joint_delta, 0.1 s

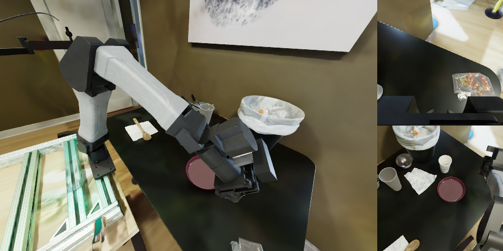R joints -60 116 83 -11 -3 0, 266 -446 159, 40 -60 -69, -85 -53 -3, 22. Camera 34 -481 514, 57 60 -56, 76 -65 6

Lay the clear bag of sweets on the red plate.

R458539537482496490498
